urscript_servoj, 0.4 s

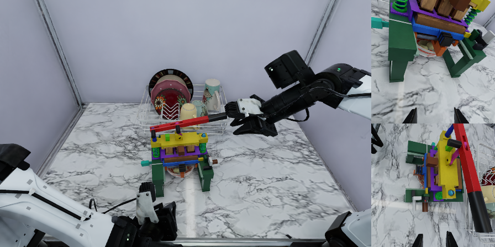R joints 37 78 82 -57 -23 -58, 232 -139 283, 20 65 -73, 93 10 35, 23. L joints -99 101 50 -17 -64 -93, 99 55 101, 87 -30 -40, -12 -90 41, 40. Camera -186 11 652, 77 -1 -64, 0 -100 2
servoj([0.6504, 1.3680, 1.4295, -0.9943, -0.4023, -1.0149]) # right
rq_move(193) # right
servoj([-1.7308, 1.7565, 0.8704, -0.2996, -1.1156, -1.6163]) # left
rq_move(147) # left

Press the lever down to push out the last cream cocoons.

servoj([0.5322, 1.6461, 1.7883, -1.2719, -0.6653, -1.0607]) # right
rq_move(190) # right
servoj([-1.7308, 1.7556, 0.8704, -0.2996, -1.1111, -1.6178]) # left
rq_move(145) # left
